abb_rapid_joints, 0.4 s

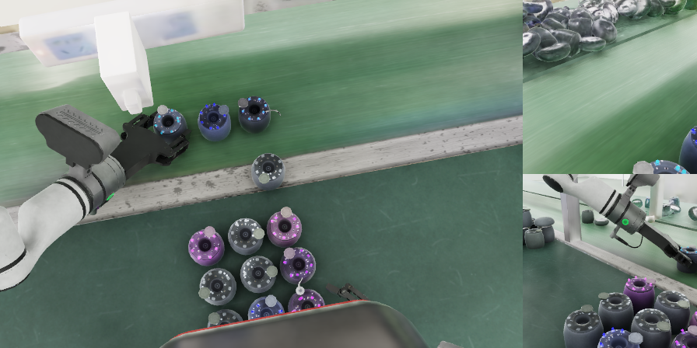R joints -24 87 -167 -88 -144 31 149, 121 -76 71, 59 65 -49, 74 -67 0, 64. L joints -27 -104 138 47 16 17 -62, 443 97 21, 59 -55 -59, -68 -73 0, 51. Camera 118 8 783, 28 -5 -96, -18 -98 0
T_ROB_R: MoveAbsJ [-23.9,86.6,-166.6,-88.2,-144.3,31.4,148.7], vmax, fine, tool0;
T_ROB_R: g_MoveTo 64.4;
T_ROB_L: MoveAbsJ [-26.9,-103.9,138.2,46.6,16.5,17.0,-62.5], vmax, fine, tool0;
T_ROB_L: g_MoveTo 50.9;

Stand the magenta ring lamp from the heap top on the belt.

T_ROB_R: MoveAbsJ [-19.8,94.3,-167.3,-76.5,-144.4,34.3,151.6], vmax, fine, tool0;
T_ROB_R: g_MoveTo 65.6;
T_ROB_L: MoveAbsJ [-26.3,-103.8,138.1,47.9,16.5,15.7,-62.4], vmax, fine, tool0;
T_ROB_L: g_MoveTo 65.6;
